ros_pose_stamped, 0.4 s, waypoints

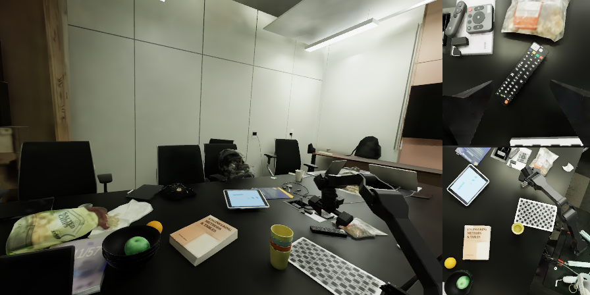R 467 -325 85, 15 -43 -89, -99 -5 -15, 86. Camera -30 534 518, 89 -44 -13, -44 -90 6
pose: {position: {x: 0.4667, y: -0.3251, z: 0.0848}, orientation: {x: 0.692, y: -0.682, z: 0.213, w: 0.103}}
gripper: {position: 0.0860}

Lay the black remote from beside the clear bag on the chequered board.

pose: {position: {x: 0.4748, y: -0.3476, z: 0.0264}, orientation: {x: 0.690, y: -0.684, z: 0.214, w: 0.103}}
gripper: {position: 0.0756}
